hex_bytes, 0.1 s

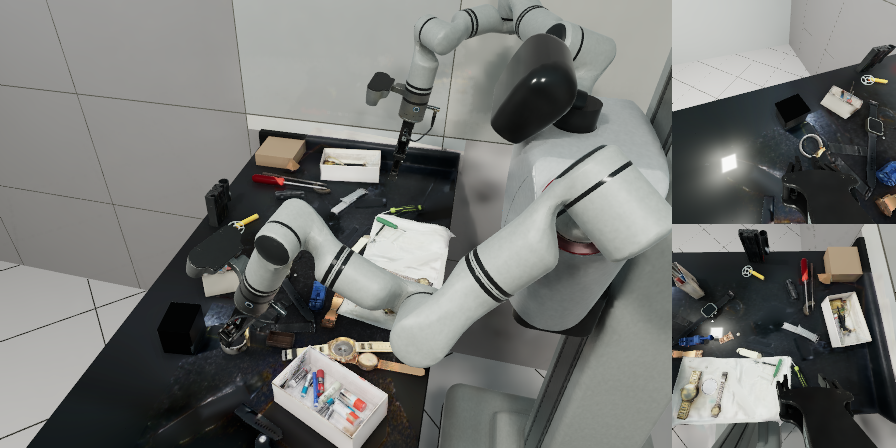R 139 664 1084, -17 98 4, 27 0 96, 62. L -186 725 621, -35 90 25, 57 0 82, 25. Camera 804, 0 61 79, 100 1 0

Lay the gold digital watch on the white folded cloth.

8008008008008008000008018208357EB7CA8059CC
